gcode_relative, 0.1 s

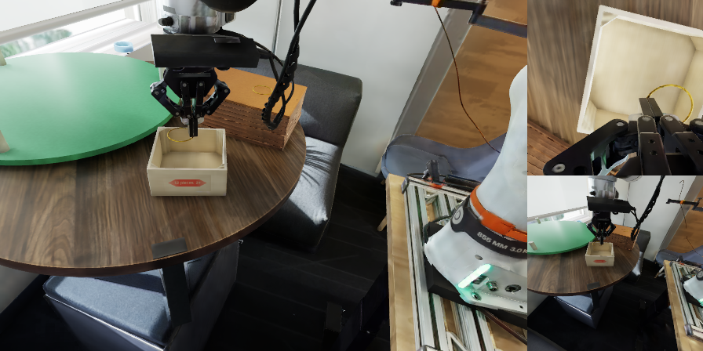R 552 86 93, -1 3 -100, 75 66 1, 4. Camera 295 485 391, 21 -74 -65, -93 -36 12

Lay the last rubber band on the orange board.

G91 G1 X0.0 Y-11.5 Z10.5 A0.0 B-0.1 C-0.2 S0.0
